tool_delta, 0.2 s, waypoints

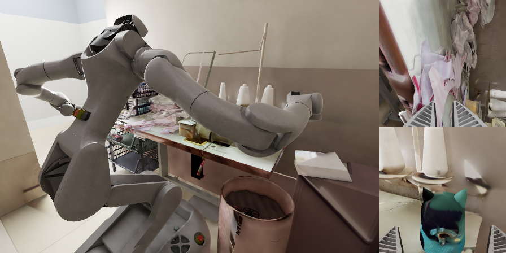R 468 289 905, 19 41 89, 98 0 -21, 119. L -433 391 1185, 88 33 35, 29 -94 15, 23. Camera 443, 0 34 94, 100 0 0

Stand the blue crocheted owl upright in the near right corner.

R498495529496500502501 L483520507504504501495
